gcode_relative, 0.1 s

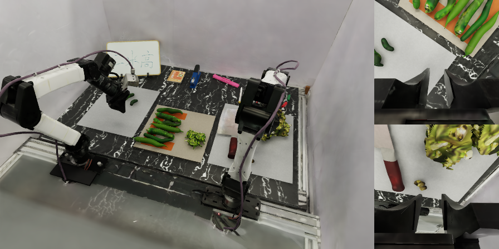R 282 -367 98, 6 1 -100, 25 -97 0, 40. L 227 210 130, 32 -47 -82, -82 -57 0, 28. Camera -427 -285 829, 66 21 -72, 30 -95 -1

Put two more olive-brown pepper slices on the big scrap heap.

T1 G91 G1 X-10.0 Y6.4 Z-10.6 A-0.2 B0.0 C1.9 S40.3
T2 G91 G1 X0.0 Y0.0 Z0.0 A0.0 B0.0 C0.0 S27.7
